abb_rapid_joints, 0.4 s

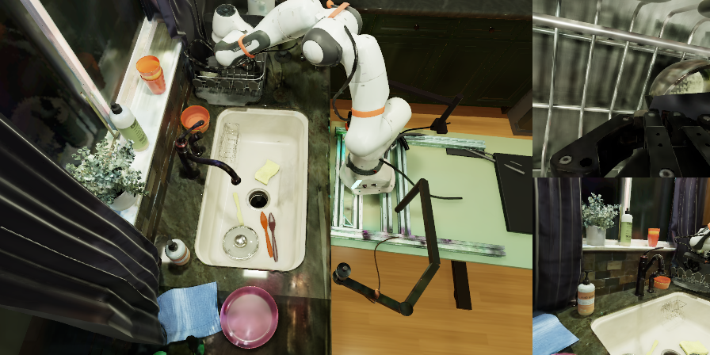R joints -41 32 12 -98 -5 143 47, 634 -365 89, 22 -8 -97, 95 25 19, 4. Camera 261 698 1221, 7 -45 -89, -99 -14 -1
MoveAbsJ [-41.2,32.3,12.1,-98.1,-5.5,143.3,47.2], vmax, fine, tool0;
g_MoveTo 4.1;

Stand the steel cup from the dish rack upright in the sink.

MoveAbsJ [-42.0,26.1,13.0,-94.4,-3.7,133.7,46.1], vmax, fine, tool0;
g_MoveTo 0.0;
